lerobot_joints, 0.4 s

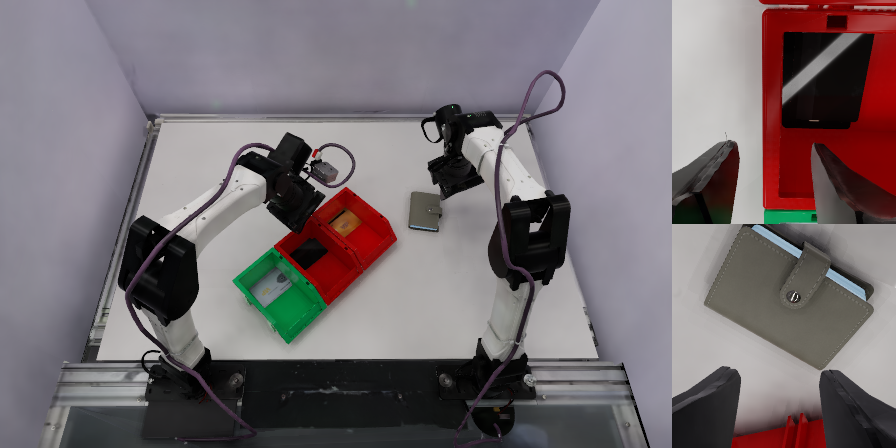R joints 10 115 104 -68 16 80, 416 -242 129, 23 -24 -94, -93 -34 -14, 36. L joints -31 103 84 -51 5 12, 328 105 117, 26 -25 -93, -69 -72 1, 36. Camera -166 12 948, 51 0 -86, 0 -100 0
{"right_j1.pos": 9.9, "right_j2.pos": 114.6, "right_j3.pos": 103.5, "right_j4.pos": -68.3, "right_j5.pos": 16.2, "right_j6.pos": 80.2, "right_grip.pos": 42, "left_j1.pos": -30.7, "left_j2.pos": 102.7, "left_j3.pos": 84.2, "left_j4.pos": -50.9, "left_j5.pos": 5.3, "left_j6.pos": 12.2, "left_grip.pos": 42}

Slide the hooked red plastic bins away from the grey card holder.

{"right_j1.pos": 5.8, "right_j2.pos": 119.8, "right_j3.pos": 102.8, "right_j4.pos": -69.9, "right_j5.pos": 6.3, "right_j6.pos": 93.6, "right_grip.pos": 42, "left_j1.pos": -30.3, "left_j2.pos": 104.9, "left_j3.pos": 76.2, "left_j4.pos": -41.5, "left_j5.pos": 5.4, "left_j6.pos": 13.3, "left_grip.pos": 38}
